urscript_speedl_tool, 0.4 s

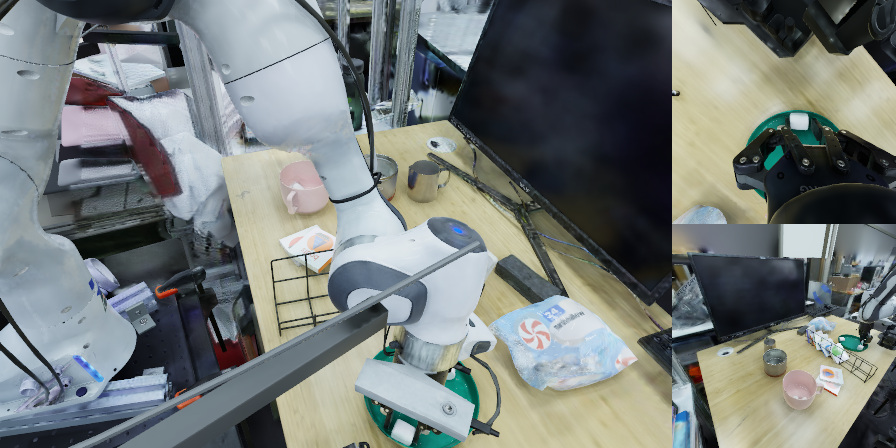R 101 645 270, -10 97 -21, -89 0 46, 42. Camera 667, 0 66 75, 100 0 0

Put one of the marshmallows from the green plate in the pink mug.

speedl(in_tool([-0.001, -0.001, -0.001, 0.00, 0.00, 0.00]), a=5)
rq_move(134)
